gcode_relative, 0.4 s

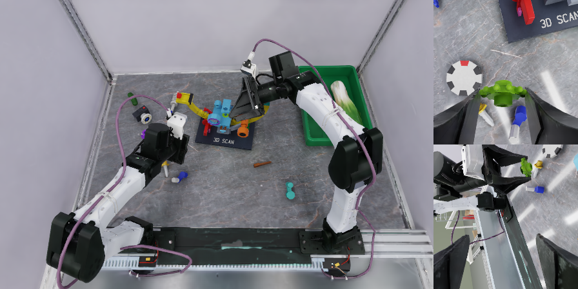R 330 1 262, -9 94 -34, 43 -27 -86, 79. L 297 195 122, 73 -28 -62, -38 -92 -4, 53. Camera -149 24 948, 48 4 -88, 1 -100 -4

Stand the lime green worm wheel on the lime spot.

T1 G91 G1 X-17.6 Y28.9 Z-16.5 A-1.6 B9.3 C4.7 S79.2
T2 G91 G1 X-4.1 Y-30.1 Z27.8 A-5.2 B-8.3 C-3.5 S37.6
